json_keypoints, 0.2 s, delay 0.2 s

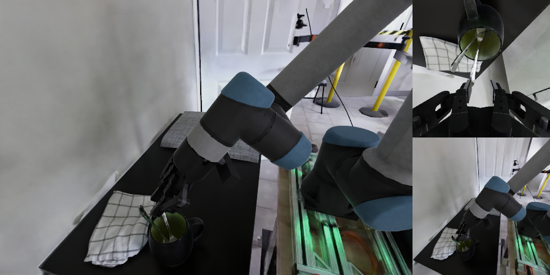R 396 291 197, 55 32 -77, -50 86 0, 31. Camera 205 523 533, 28 -79 -54, -95 -32 -3
{"arm": {"points": [329.9, 252.3, 290.1, 408.4, 269.0, 197.3, 382.8, 313.0, 197.5]}}

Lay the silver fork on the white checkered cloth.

{"arm": {"points": [331.6, 254.8, 286.2, 409.8, 267.3, 192.4, 386.4, 313.0, 193.1]}}
